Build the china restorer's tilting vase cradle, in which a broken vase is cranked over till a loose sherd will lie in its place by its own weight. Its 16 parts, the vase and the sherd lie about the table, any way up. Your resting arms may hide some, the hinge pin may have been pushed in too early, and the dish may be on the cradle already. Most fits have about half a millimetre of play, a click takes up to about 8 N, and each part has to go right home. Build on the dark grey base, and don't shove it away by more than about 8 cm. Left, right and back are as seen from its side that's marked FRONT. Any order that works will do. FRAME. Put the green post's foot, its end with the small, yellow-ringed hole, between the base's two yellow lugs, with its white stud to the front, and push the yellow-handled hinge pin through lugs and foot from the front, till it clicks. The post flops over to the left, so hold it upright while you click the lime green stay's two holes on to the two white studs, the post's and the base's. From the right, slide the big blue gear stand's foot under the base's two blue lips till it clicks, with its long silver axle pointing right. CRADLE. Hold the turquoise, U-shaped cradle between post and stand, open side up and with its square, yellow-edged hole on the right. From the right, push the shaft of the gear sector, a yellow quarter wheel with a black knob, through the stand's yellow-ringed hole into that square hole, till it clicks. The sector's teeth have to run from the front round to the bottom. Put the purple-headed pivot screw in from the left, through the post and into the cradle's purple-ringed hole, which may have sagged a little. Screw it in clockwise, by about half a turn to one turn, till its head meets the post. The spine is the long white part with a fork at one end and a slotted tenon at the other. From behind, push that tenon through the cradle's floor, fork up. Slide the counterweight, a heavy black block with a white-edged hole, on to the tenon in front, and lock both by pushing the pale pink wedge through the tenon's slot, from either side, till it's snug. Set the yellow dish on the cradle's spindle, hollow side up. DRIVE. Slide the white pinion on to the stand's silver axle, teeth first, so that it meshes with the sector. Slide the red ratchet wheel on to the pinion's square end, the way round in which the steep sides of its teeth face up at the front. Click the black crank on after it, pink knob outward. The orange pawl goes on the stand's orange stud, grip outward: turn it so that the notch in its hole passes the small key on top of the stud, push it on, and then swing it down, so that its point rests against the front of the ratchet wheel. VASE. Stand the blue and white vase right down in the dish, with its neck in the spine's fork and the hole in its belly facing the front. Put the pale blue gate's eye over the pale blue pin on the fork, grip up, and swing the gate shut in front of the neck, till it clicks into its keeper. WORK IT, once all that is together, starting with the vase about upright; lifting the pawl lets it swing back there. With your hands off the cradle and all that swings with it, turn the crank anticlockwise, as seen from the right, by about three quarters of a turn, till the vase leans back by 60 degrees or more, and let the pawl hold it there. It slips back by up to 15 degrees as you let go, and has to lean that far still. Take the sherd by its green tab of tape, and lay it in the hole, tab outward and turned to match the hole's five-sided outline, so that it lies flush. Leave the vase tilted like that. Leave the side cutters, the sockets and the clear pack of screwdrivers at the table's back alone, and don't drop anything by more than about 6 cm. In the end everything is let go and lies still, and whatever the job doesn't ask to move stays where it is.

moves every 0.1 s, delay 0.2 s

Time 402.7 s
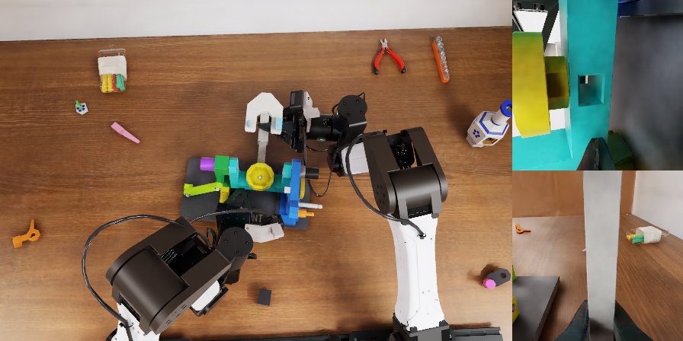C569 R504707357400499509509501600012 L496716323513532594501595468000

R503501500
R503501500
R502501501
R502501501
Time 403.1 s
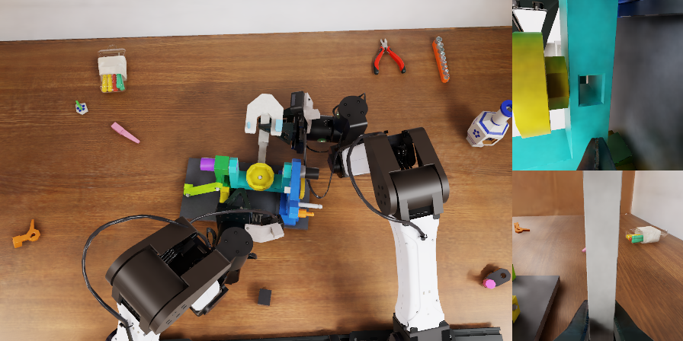C569 R504707357400499509509501600012 L496716323513532594501595468000

hold
hold
hold
R499500497
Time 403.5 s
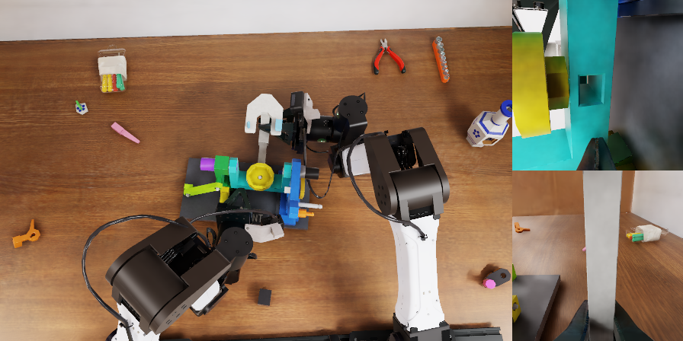C569 R504707357400500509509501600012 L496716323513532594501595468000

R498500495
R498500495
R499499497
hold
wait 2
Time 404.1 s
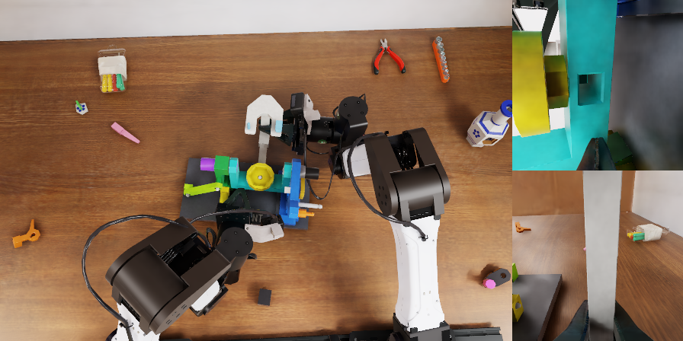C569 R505707356400500509509502600012 L496717323513532594501595468000

R499500497
R499500496
R499500496
R499500497
R498500497
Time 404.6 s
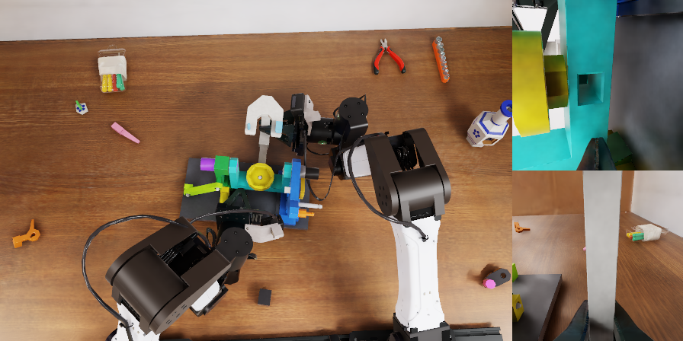C569 R505707356401500510510501599012 L496717323513532594501595468000

R498500498
R498500498
R498500498
R498500498
R498500498
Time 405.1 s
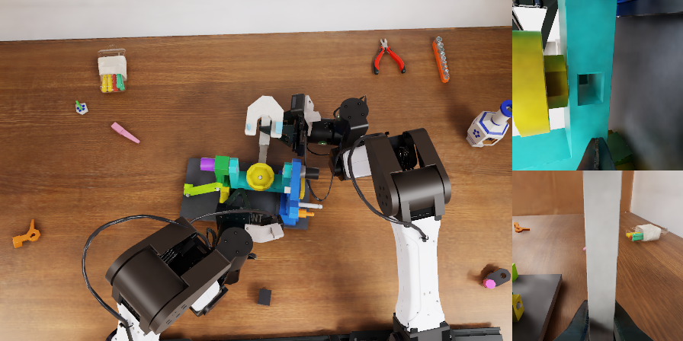C569 R505707355401500510510501599012 L496717323513532594501595468000

R499500498
R499500498
R499500498
hold
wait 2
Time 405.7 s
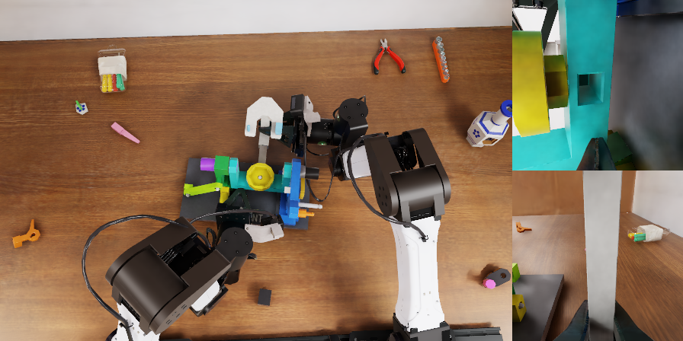C569 R504707355400500509509501600012 L496717323513532594501595468000

hold
R500500499
R500500497
R499500496
R499500496
R499500496
R499500496
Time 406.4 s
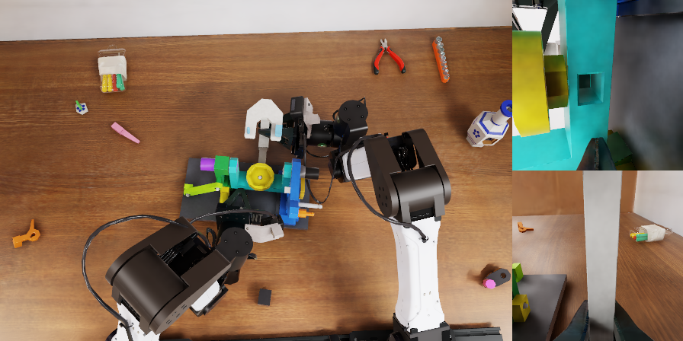C569 R504707354400500509509501600012 L496717323513532594501595468000

hold
hold
hold
hold
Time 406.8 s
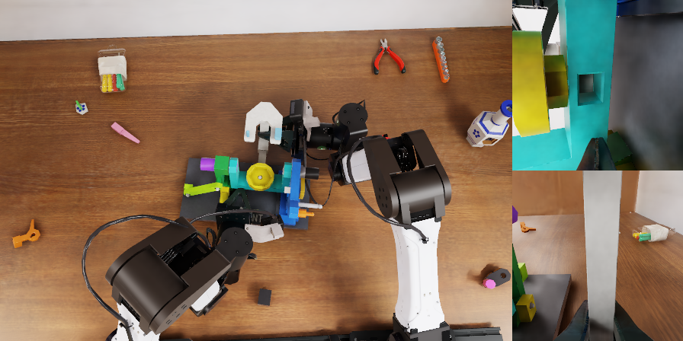C569 R504707352400500509509501600012 L496717323513532594501595468000

R500500501500501500524
R500500501500501500524
R500500502500500500517
R500502502
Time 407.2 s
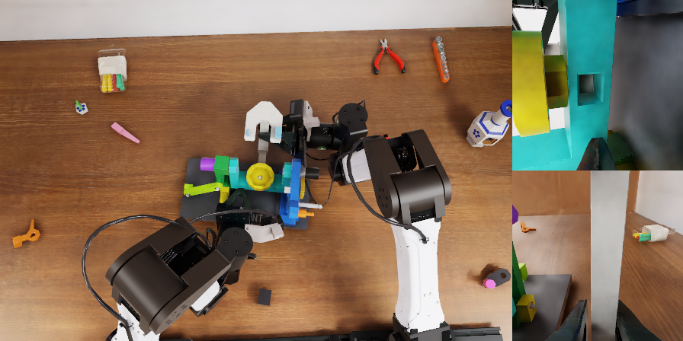C569 R504707352400500509509501600026 L496717323513532594501595468000

R500503501
R500503501
R503502501
R507502501
R510502500
R512502500
R514503499
R516503499
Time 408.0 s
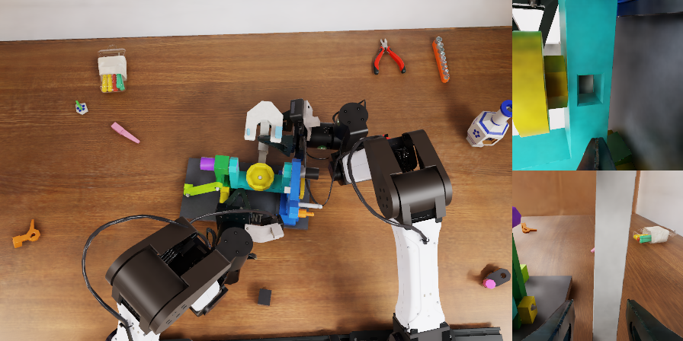C569 R504706352400500508508501600034 L496717323513532594501595468000

R516502498
R515502498
R515501498
R512500499
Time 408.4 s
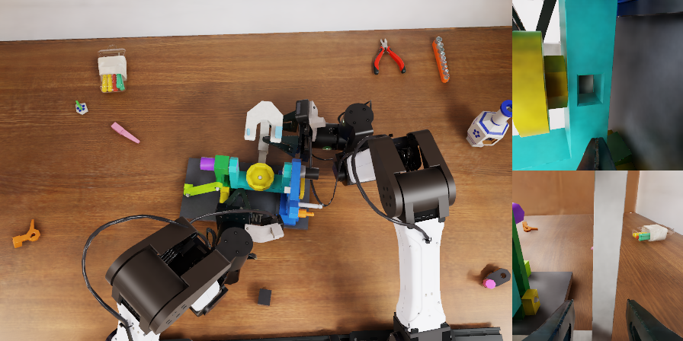C569 R507707352400500508508501600034 L496717323513532594501595468000

R509499499
R506499499
R506499499
R506499499
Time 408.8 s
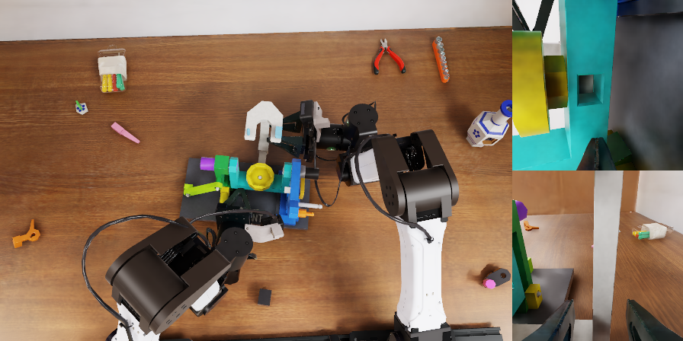C569 R509707351400500508508502600034 L496717323513532594501595468000

R506499499
R505499500
R503499500
R502499500
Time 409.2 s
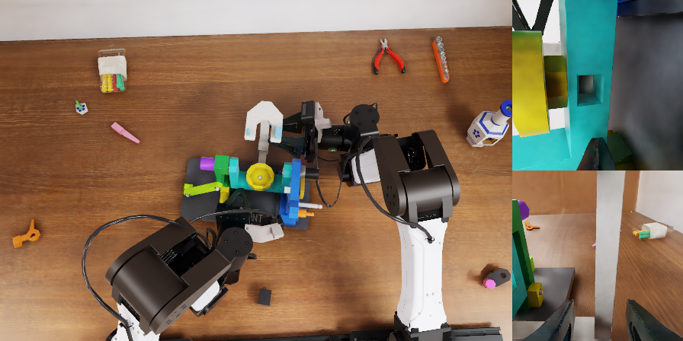C569 R510707351400500508508502600034 L496717323513532594501595468000

hold
hold
hold
hold
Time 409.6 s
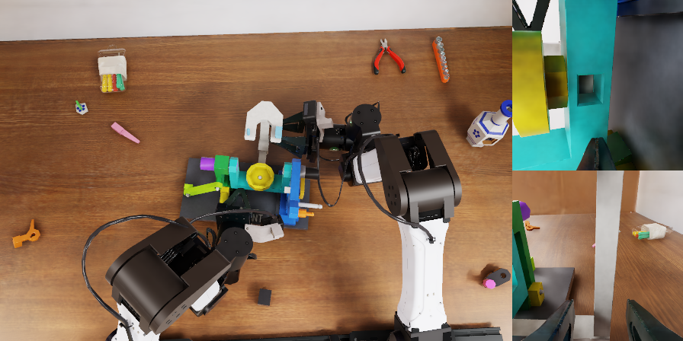C569 R510707351400500508508501600034 L496717323513532594501595468000

hold
R515500500500500500529
R530500500499501500529
R541500501499501500513
R532499500
R522494504491498500500
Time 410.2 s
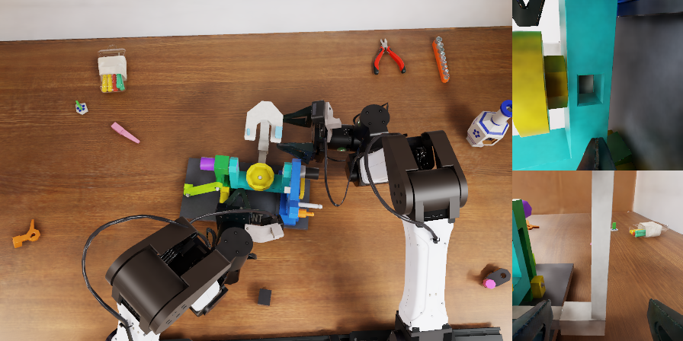C569 R517707352401500510510502599063 L496717323513532594501595468000

R516489509484498501500
R505482515480498501500
R497477521479498501500
R491476523480499500500
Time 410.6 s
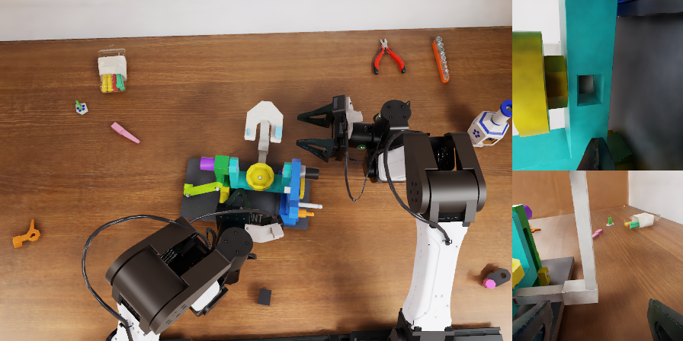C569 R525706353401501511511516598063 L496717323513532594501595468000

R489477523481499500500
R486481521482499500500
R483485520481500499500
R482488518479500499500
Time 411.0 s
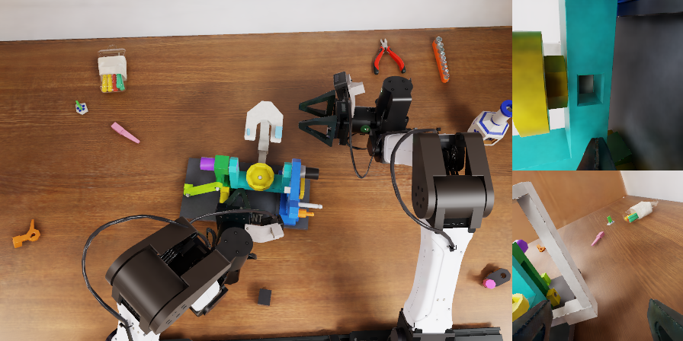C569 R525701360401504510511543590063 L496717323513532594501595468000

R482488518480500498500
R482489518480500498500
R482492517481501497500
R482496514480500497500
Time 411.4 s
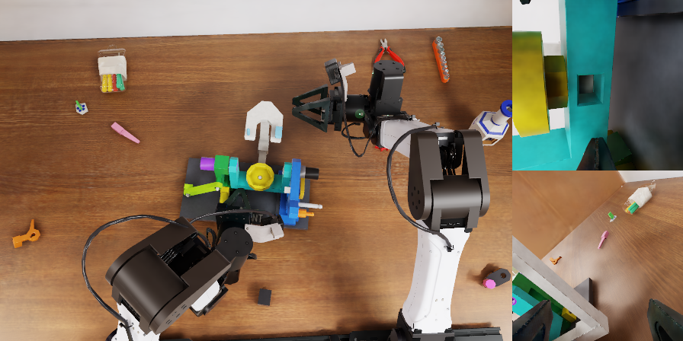C569 R522699364401507508511567574063 L496717323513532594501595468000

R482501512478500497500
R482504511479500497500
R482509509477500496500
R482516507475500495500
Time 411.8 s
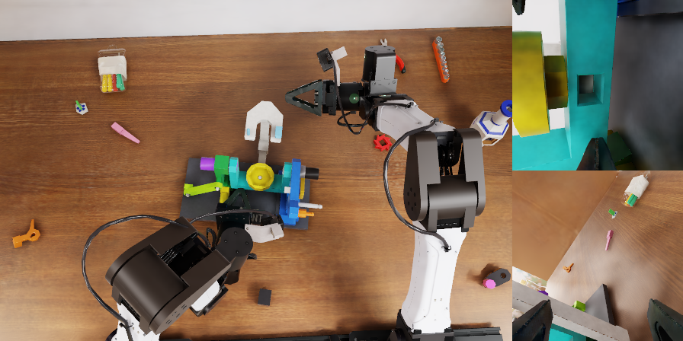C569 R518695367401512506513582555063 L496717323513532594501595468000

R482520506475500495500
R482521504476500495500
R482521502475500495500
R482521499475500495500
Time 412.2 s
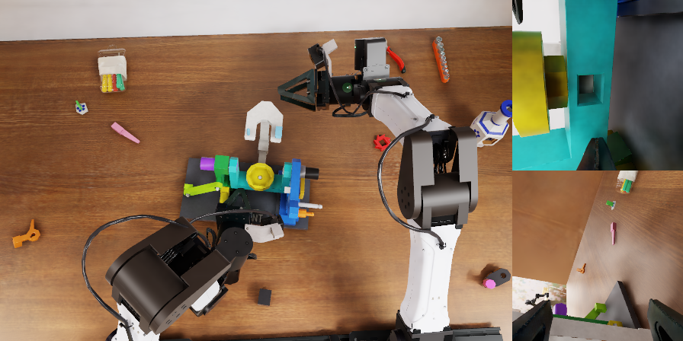C569 R515694368402517503517594531063 L496717323513532594501595468000

R482522498475500494500
R483526496475499494500
R483528496475499493500
R484530495478499494500
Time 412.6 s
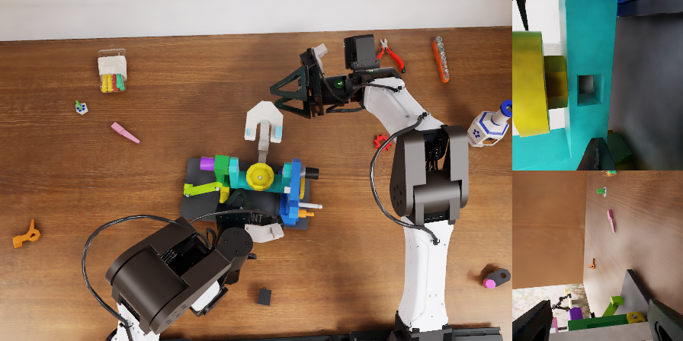C569 R511696366403523498523597504063 L496717323513532594501595468000

R486529495482499495500
R487526495484499495500
R489523497488499496500
R489522497490499497500
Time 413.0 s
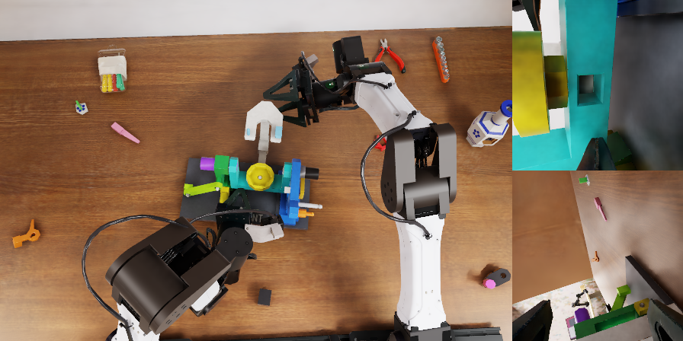C569 R509701364404527493528594482063 L496717323513532594501595468000

R490522496489499497500
R489523495488498497500
R489523495488498496500
R489522496491498497500
